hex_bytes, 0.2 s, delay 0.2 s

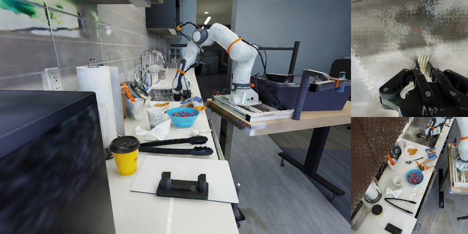R 4 536 1650, -10 99 3, -26 0 -96, 23. Camera 380, 0 34 94, 100 -1 0

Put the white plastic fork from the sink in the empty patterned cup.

7D687A66B8047F8804FF8
